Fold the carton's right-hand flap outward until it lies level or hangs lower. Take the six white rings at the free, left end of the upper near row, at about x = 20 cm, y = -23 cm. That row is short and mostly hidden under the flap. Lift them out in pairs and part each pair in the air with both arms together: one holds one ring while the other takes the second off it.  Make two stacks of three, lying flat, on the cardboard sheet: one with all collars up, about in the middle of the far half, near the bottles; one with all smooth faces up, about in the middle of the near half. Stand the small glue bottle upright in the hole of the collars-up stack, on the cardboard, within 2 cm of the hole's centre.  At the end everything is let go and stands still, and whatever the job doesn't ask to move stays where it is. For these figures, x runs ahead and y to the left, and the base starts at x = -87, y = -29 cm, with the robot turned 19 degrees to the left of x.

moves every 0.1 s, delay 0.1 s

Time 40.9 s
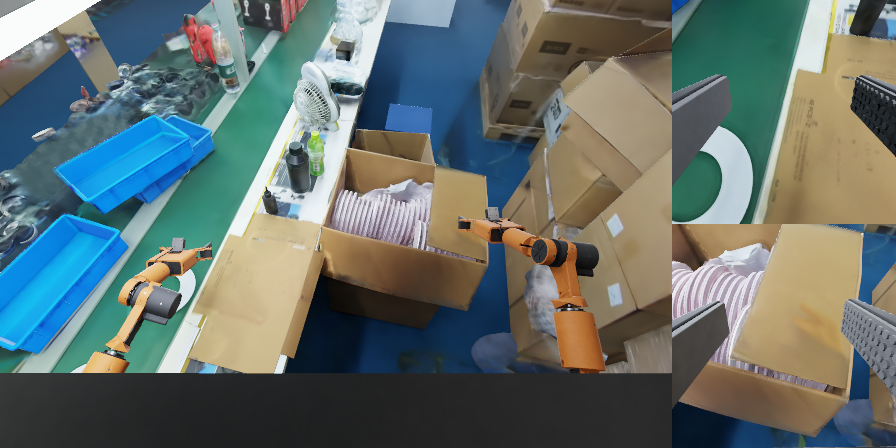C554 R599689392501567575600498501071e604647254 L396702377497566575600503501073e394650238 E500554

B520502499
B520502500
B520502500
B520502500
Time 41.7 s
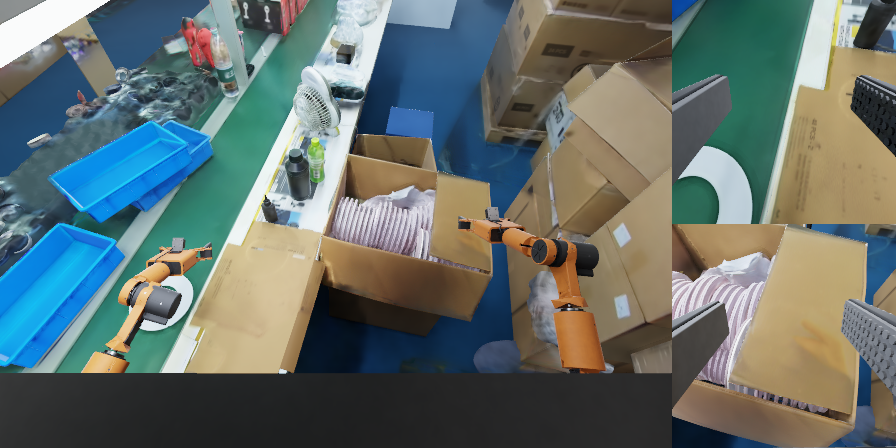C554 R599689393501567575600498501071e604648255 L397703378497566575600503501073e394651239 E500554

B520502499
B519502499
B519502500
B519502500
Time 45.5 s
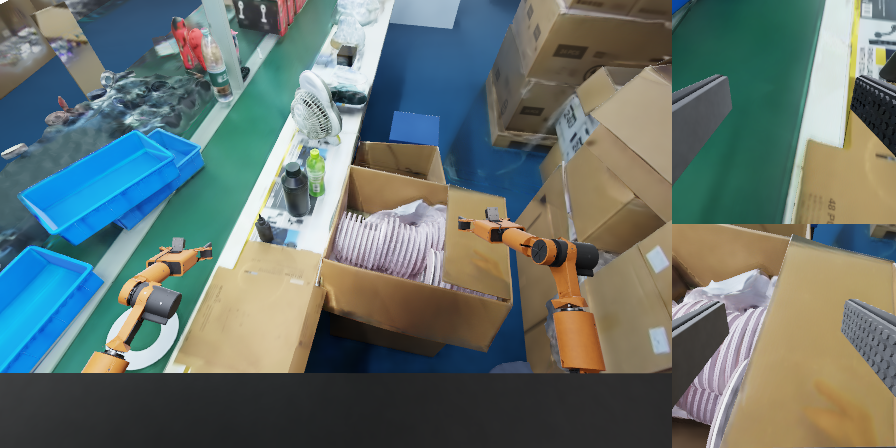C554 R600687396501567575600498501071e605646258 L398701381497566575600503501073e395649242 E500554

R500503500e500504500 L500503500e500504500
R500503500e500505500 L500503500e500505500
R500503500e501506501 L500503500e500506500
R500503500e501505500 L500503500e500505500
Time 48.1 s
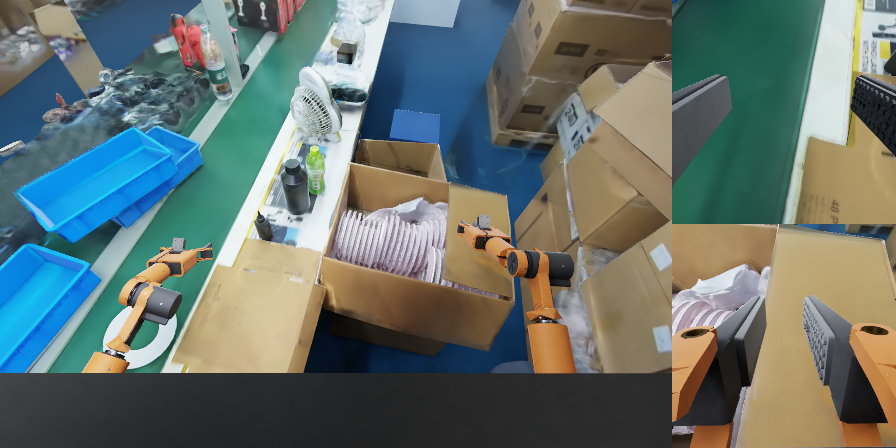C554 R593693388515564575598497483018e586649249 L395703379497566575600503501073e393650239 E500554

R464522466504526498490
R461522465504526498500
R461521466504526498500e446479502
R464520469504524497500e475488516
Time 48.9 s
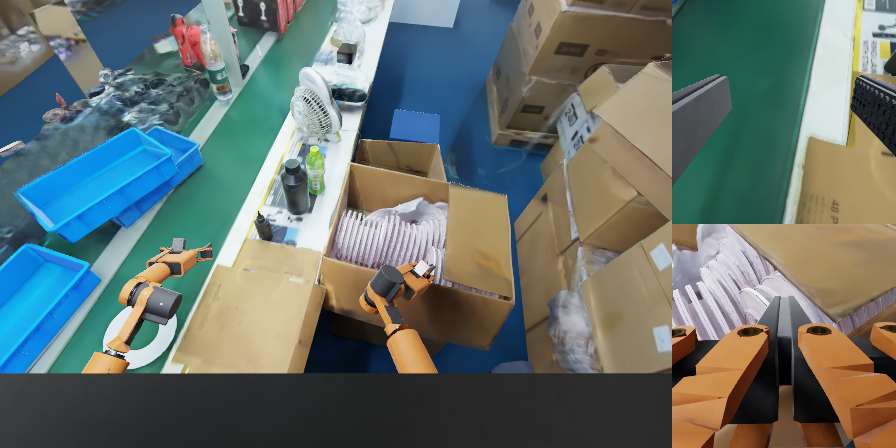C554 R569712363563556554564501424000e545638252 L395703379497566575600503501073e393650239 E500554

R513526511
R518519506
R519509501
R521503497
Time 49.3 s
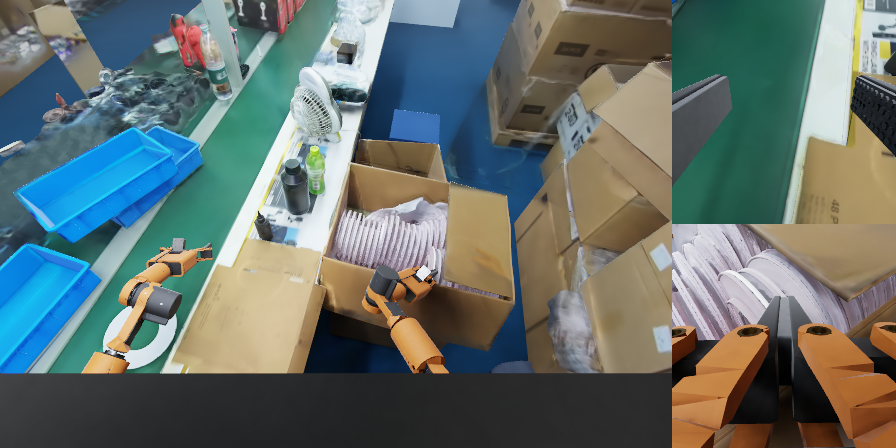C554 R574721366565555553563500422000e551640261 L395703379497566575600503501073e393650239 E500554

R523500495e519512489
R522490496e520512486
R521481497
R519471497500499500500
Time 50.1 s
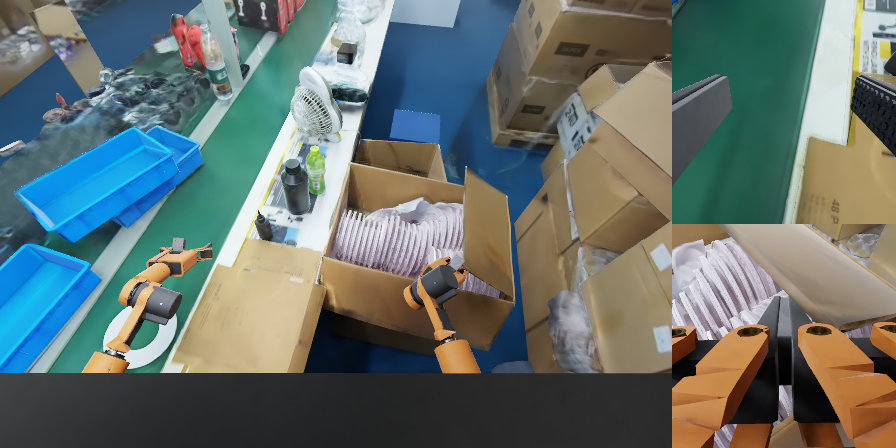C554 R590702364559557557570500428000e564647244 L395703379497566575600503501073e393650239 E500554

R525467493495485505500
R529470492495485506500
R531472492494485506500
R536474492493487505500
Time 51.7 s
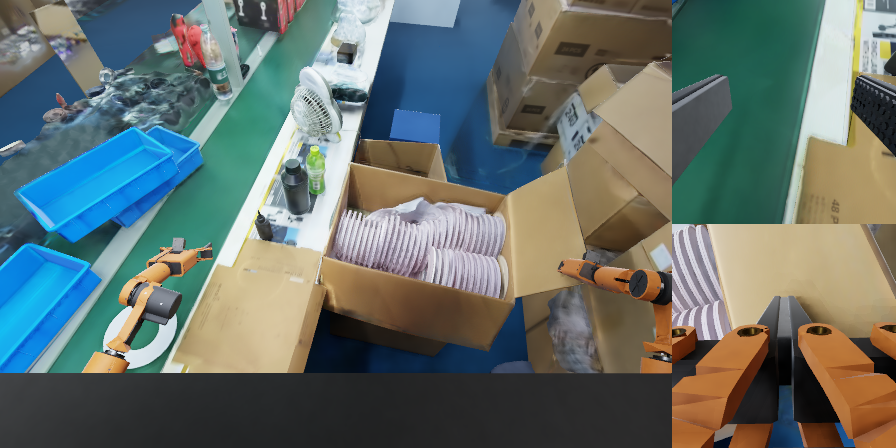C554 R649690351529581552587501451000e616646235 L395703379497566575600503501073e393650239 E500554

R522538494
R516540495
R513542496
R507543498
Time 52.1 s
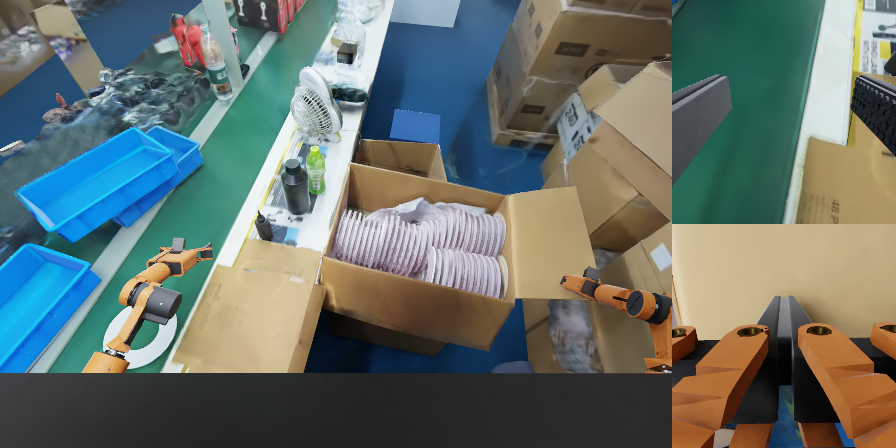C554 R658706349529580552587501450000e618646231 L395703379497566575600503501073e393650239 E500554

R502543499
R499535499
R497526500
R498513501
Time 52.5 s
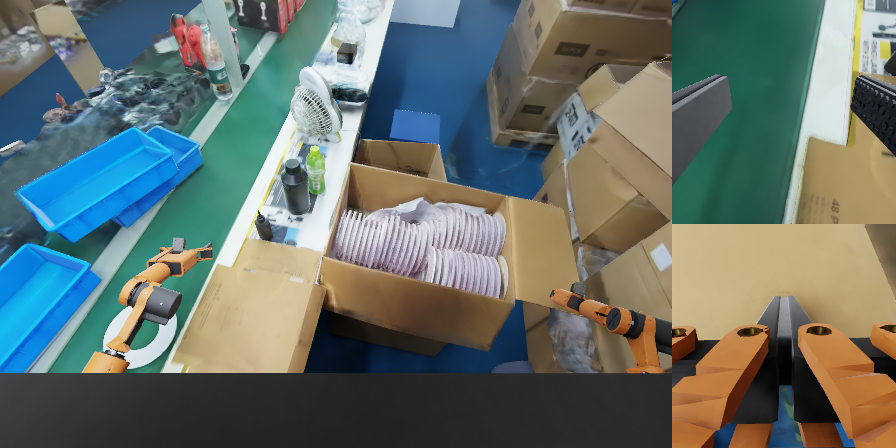C554 R659723348529581551587501450000e617646230 L395703379497566575600503501073e393650239 E500554

R499503500
hold
hold
R500491500499499500500
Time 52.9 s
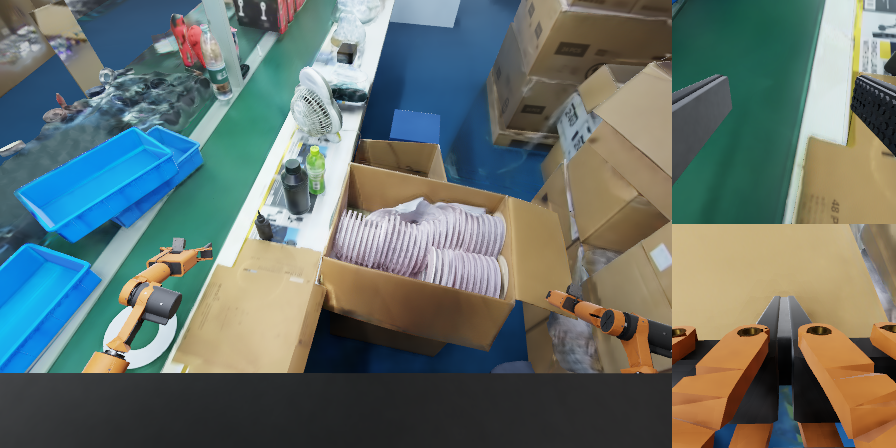C554 R658725348529581551587501450000e616646231 L395703379497566575600503501073e393650239 E500554

R500482500498499500500
R498466500497498501500
R496454500496497502500
R484459504495497503518
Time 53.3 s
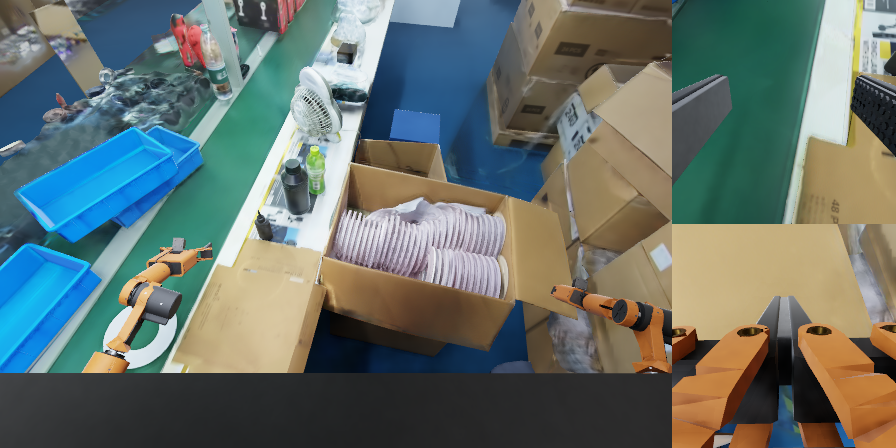C554 R656715348526583549588500453000e618646232 L395703379497566575600503501073e393650239 E500554

R471469508494497503518
R454482514493495503517
R443492518493494503506
R438496519493494503500
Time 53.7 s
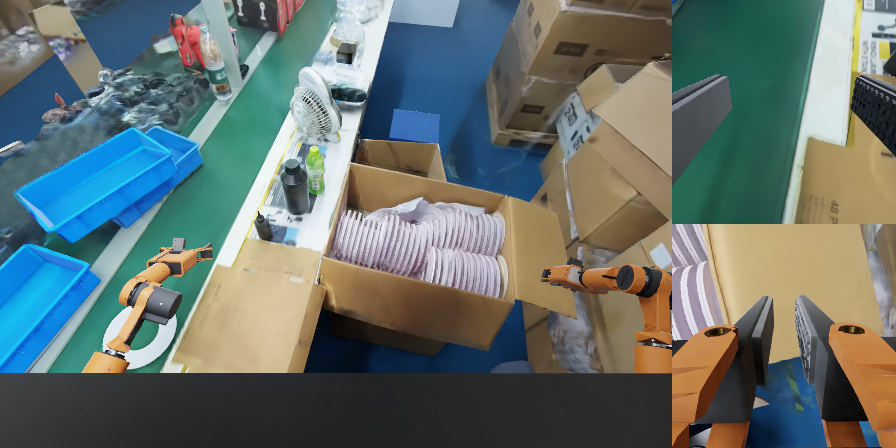C554 R642703352520589542591499458015e618646242 L395703379497566575600503501073e393650239 E500554

R438497519493495503500
R437497519493495503500
R436498519492494503500
R437500518493494504500
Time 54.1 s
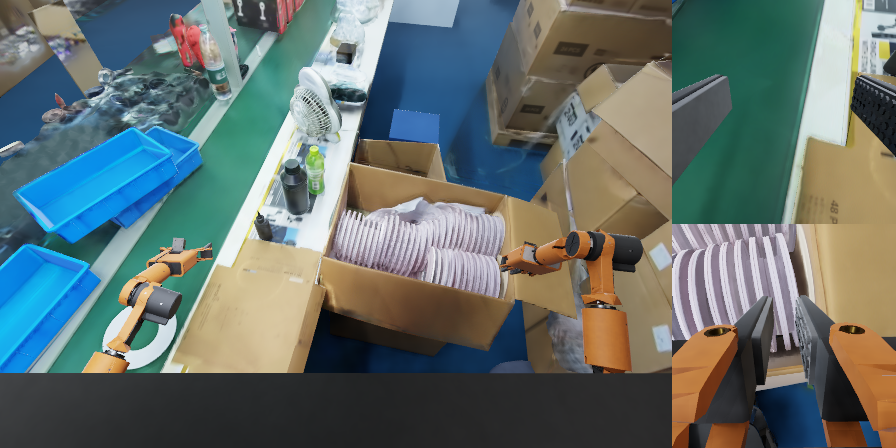C554 R616703359513594533594499466015e606646258 L395703379497566575600503501073e393650239 E500554

R437501518493495504500
R437505516493495504500
R436506516493495504500
R447510513494496503500
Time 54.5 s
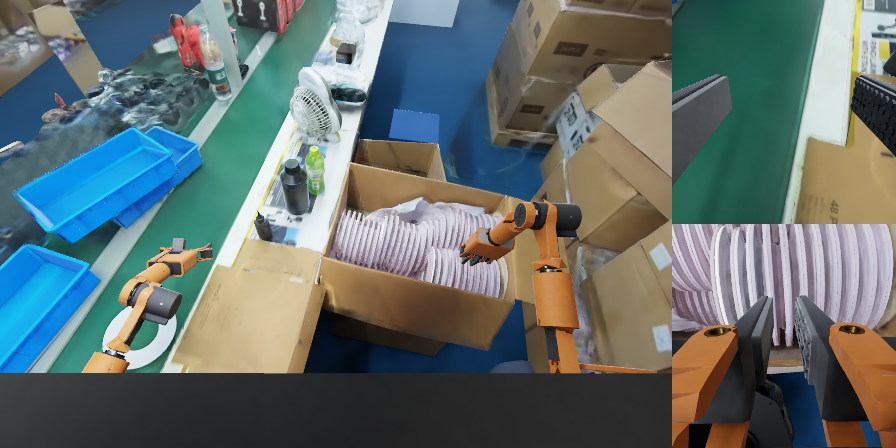C554 R589704366505597523596502473015e594643272 L395703379497566575600503501073e393650239 E500554

R457513513496496502500
R475521510498498502500
R489527507
R497526506
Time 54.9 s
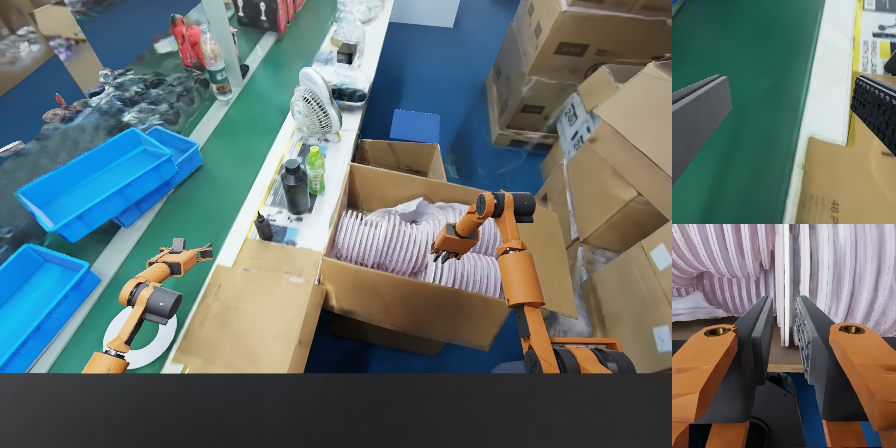C554 R574712370501598518597503477015e586640280 L395703379497566575600503501073e393650239 E500554

R499523504
R500513502
R500503500
R500500500
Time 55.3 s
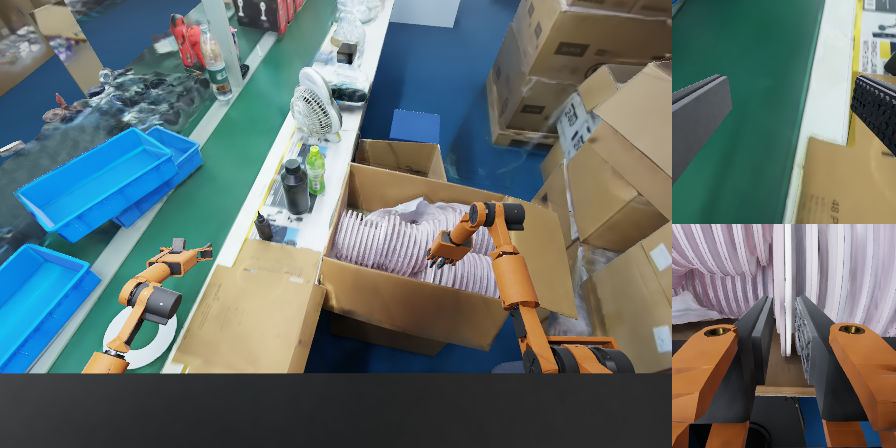C554 R574720371501598517597503477015e585639281 L395703379497566575600503501073e393650239 E500554

hold
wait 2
R500502501
R500504502499500499500
R501504503
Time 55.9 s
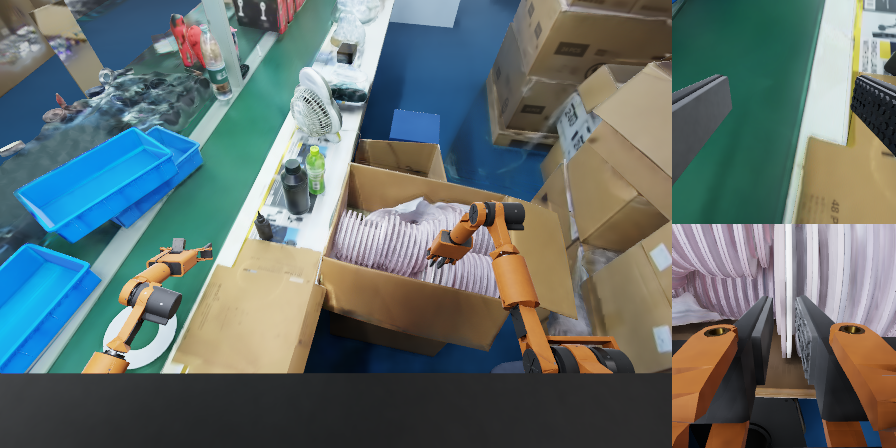C554 R574720371501598517597503477015e585639281 L395703379497566575600503501073e393650239 E500554

R501503503
R501503501
R500504501
R500505501
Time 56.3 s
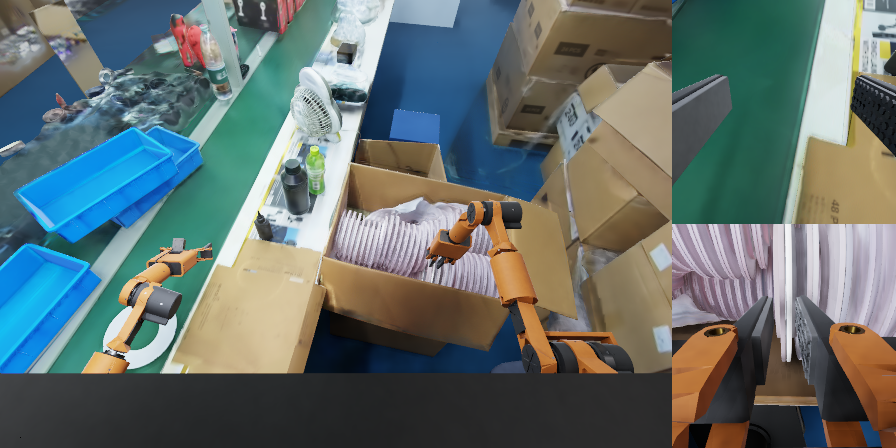C554 R574721372502599517597502476015e585639282 L395703379497566575600503501073e393650239 E500554

R500505501
R500504501
R501504501
R501505501
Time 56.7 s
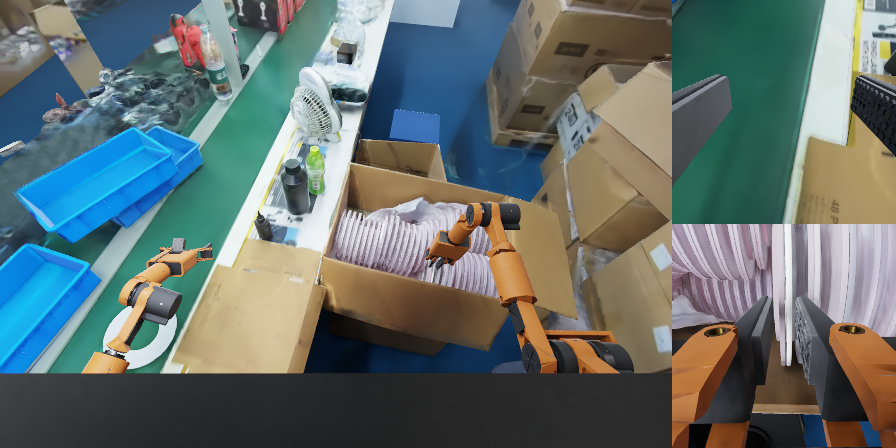C554 R575723373502599517597502476015e585638283 L395703379497566575600503501073e393650239 E500554

R500505501
R499504501
R498503501
R497502501
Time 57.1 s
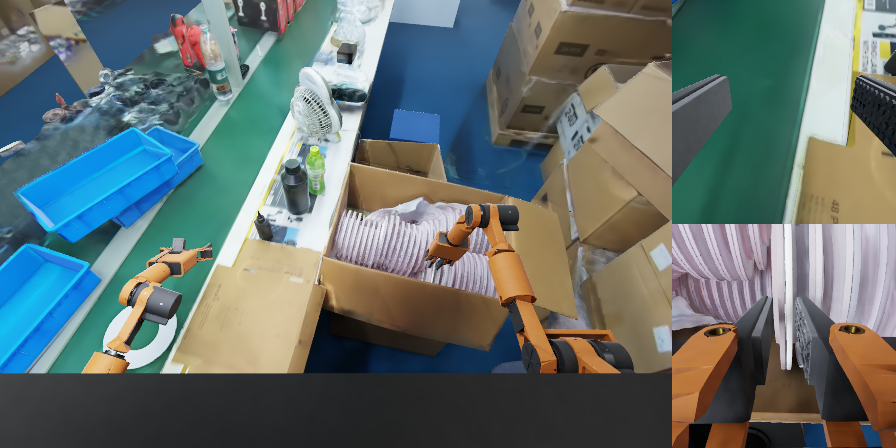C554 R574724373502599517597502476015e585638283 L395703379497566575600503501073e393650239 E500554

R497502501
R499503501
R500504501
R500505500
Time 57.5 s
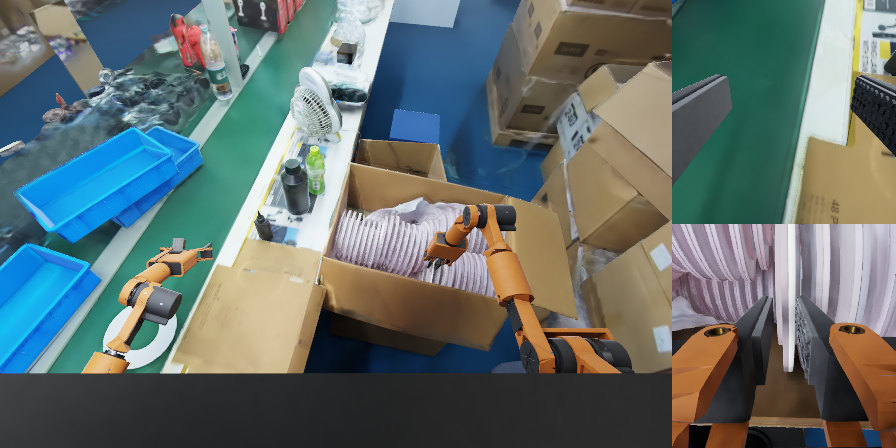C554 R574725373502599517597502477015e584638283 L395703379497566575600503501073e393650239 E500554

R500504500
hold
hold
hold
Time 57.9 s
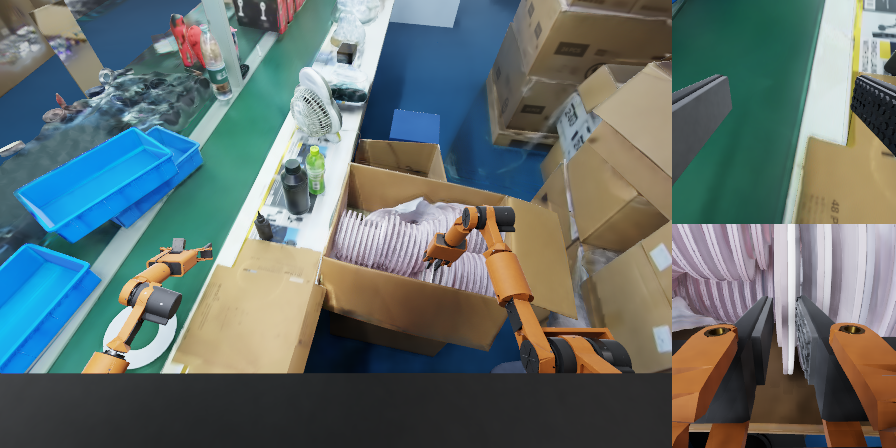C554 R574726373502599517597502476015e584638284 L395703379497566575600503501073e393650239 E500554

hold
R501504501500499499500
R501509501
R501509501
R501508501
R500505501500500500485
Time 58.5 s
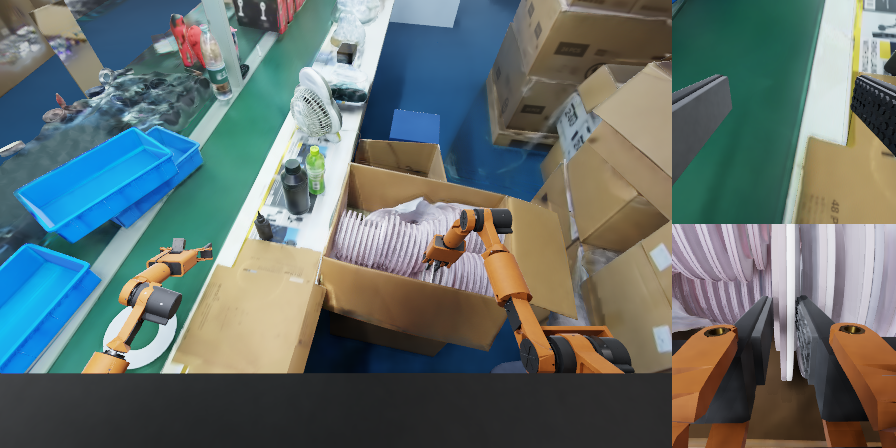C554 R574729374502599517597502477015e584637284 L395703379497566575600503501073e393650239 E500554

R500502501500500500485
R500500500500500500491
R500500500500500500493
R500501500500500500493
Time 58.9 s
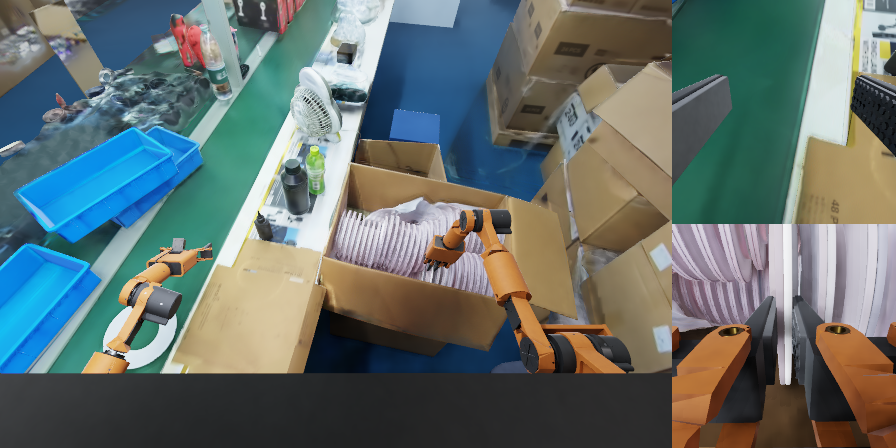C554 R574730374503599517597501477008e584637285 L395703379497566575600503501073e393650239 E500554

R500501500500500500493
R500492501 L507498497497501500460
R500483503 L514495495494501500460
R500473506500500501493 L524490491491502501461
R501466508499499502493 L531487488487503501481
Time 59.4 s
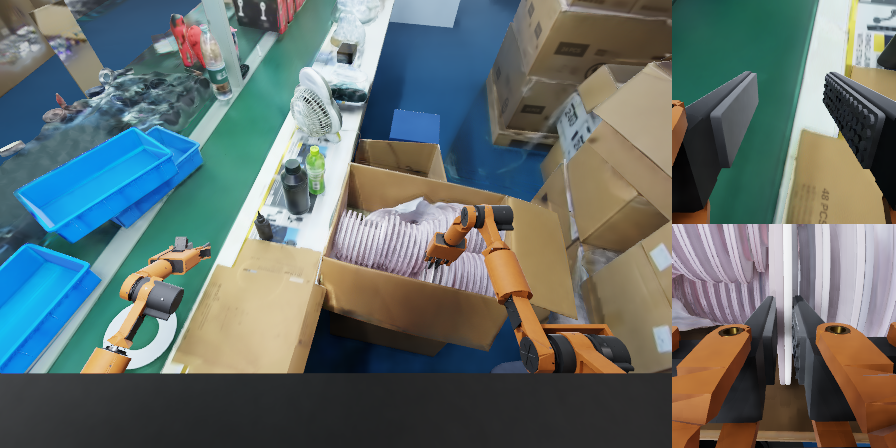C554 R574726374503599516597501477008e584636286 L399701377497571570600504500034e394650242 E500554

R502454511498498504493 L538484486485503501500
R503444514498498506493 L542481484484504501500
R504450512499498514493 L545480483482504500500
R505459509500498521493 L546479483481504500500
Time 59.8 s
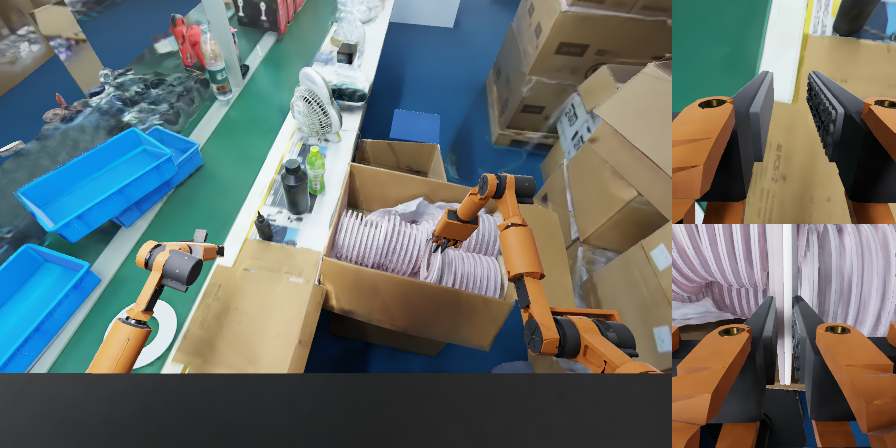C554 R575706379494599513597509479008e587633291 L415695369499586552600505494022e402649255 E500554

R506467505500497525493 L547479483482504501500
R503470504501496528493 L547479483482504501500
R501476500501499529493 L546479483482504501500e521478548
R499479497501499529493 L546479483483504501500e517475546
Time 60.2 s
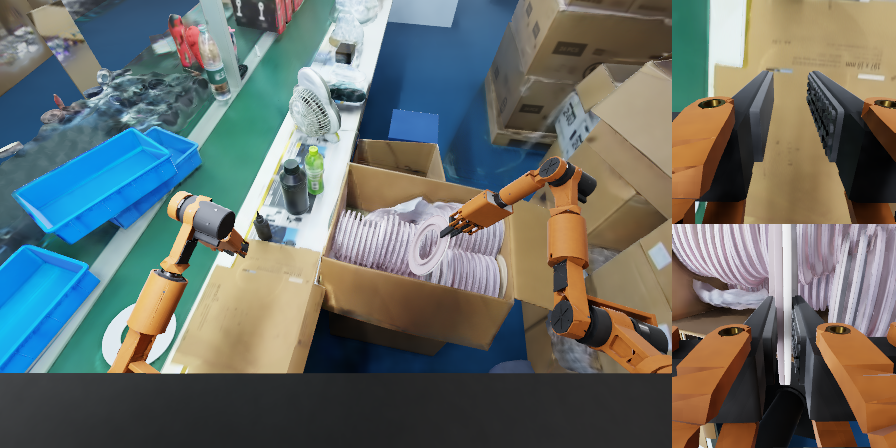C554 R576692381457589513588545484008e598629295 L435687362501596526599503487022e415643274 E500554

R491486490502499529493 L545482483486504501500
R485492485503500529493 L547484482488503501500
R475501478504500529493 L549487481491502500500e523482520
R467507473504500528493 L549488482493502500500e517484516
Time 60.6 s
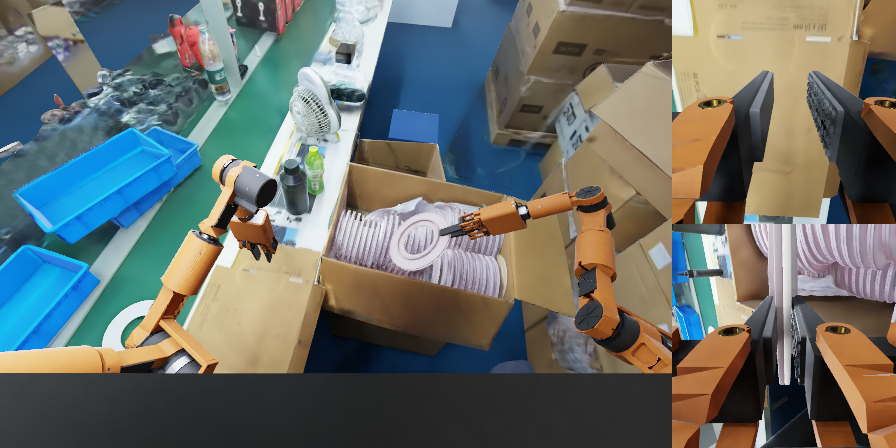C554 R571687376424563516562578488008e606629292 L455680354500600506598501482022e426634287 E500554

R459511467504500527493 L546490483496502500500
R453511463504501527493 L546492482
R450511460503501522493 L540496484499500500500e514493503
R449511460502500518493 L536498486e507492507
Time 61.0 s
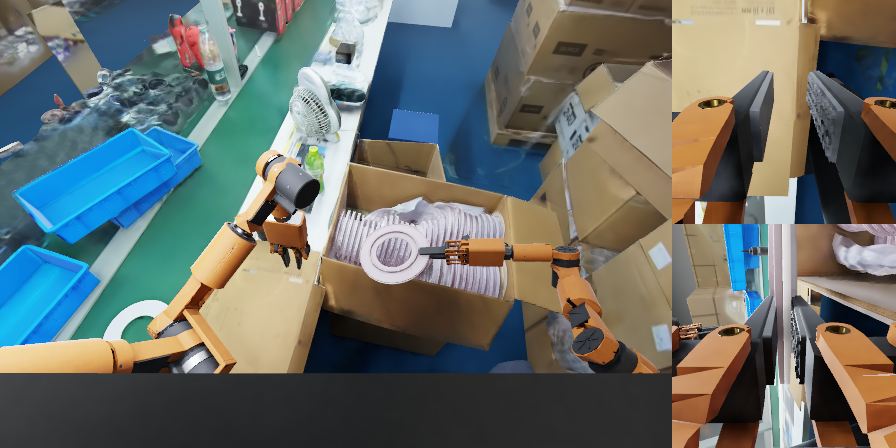C554 R553691362406528519528596494008e604636283 L474676346500600501598500481022e434629290 E500554

R448510460502500513493 L525502490
R448509460501500509493 L517505493
R450509461501500507493 L509510496e491499506
R453508463501500507493 L503515499e482500510
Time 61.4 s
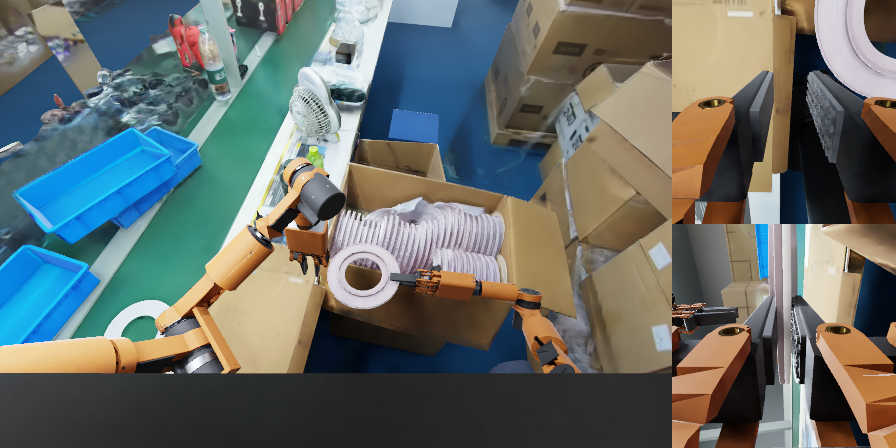C554 R532695345403511519511599497008e591643271 L484677342500600500598500481022e437627292 E500554

R465505473500500505493 L498510501
R476503482500500503493 L500503500
R489501492 Le492498507
R497501497 Le492497507
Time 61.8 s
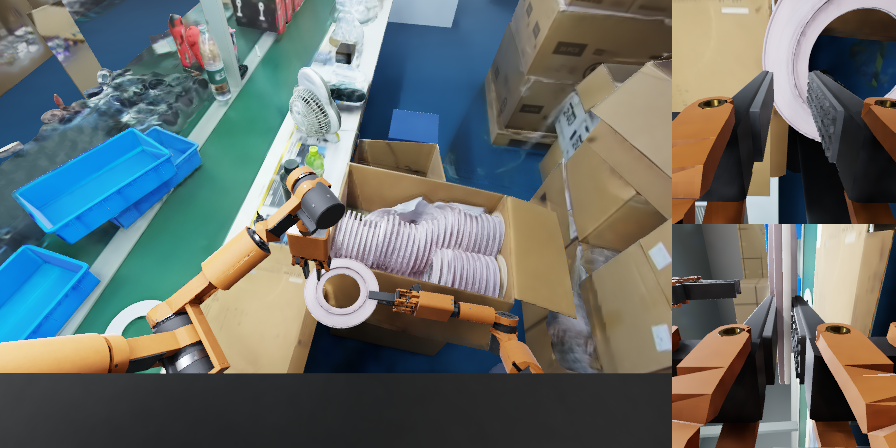C554 R519697335402505520505600498008e582646262 L484680342500600500598500481022e433627294 E500554

R500500500 L498500501
hold
hold
hold
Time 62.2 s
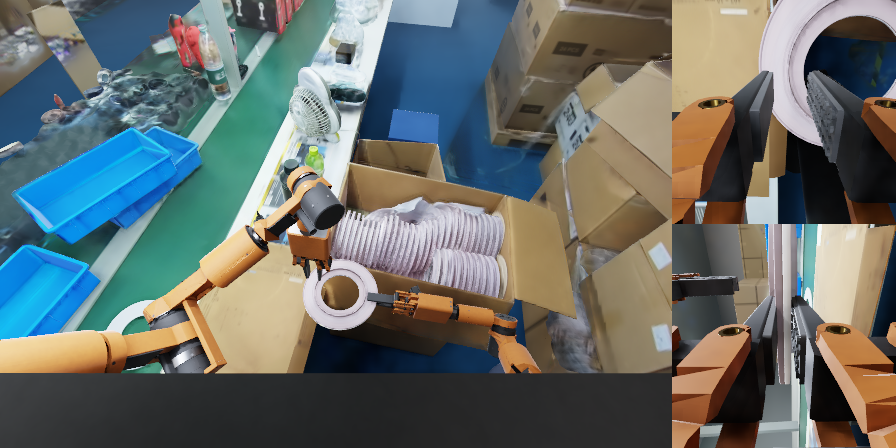C554 R519697335402505520505600498008e582646261 L484680342500600500598500481022e431627295 E500554

hold
hold
hold
hold
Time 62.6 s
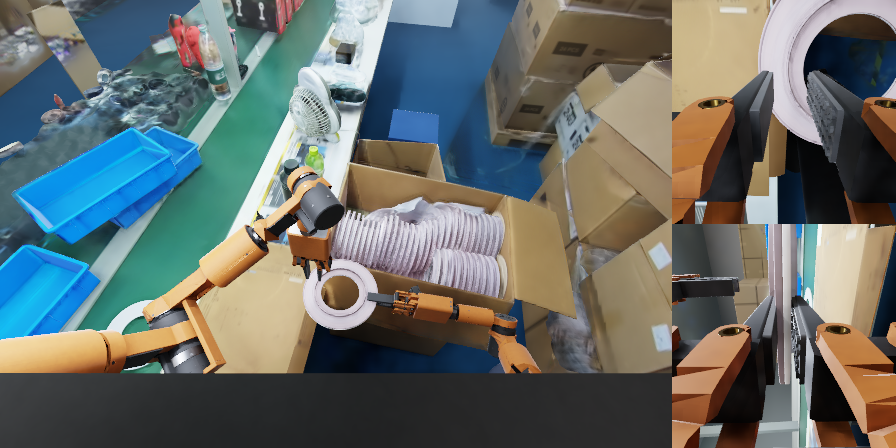C554 R519697335402505520504600498008e582646261 L484680342500600500598500481022e431627295 E500554

L500512500500500499500
L501523500
L500532500499500498500e483506500
L500537500499501497500e479507500
L499530500
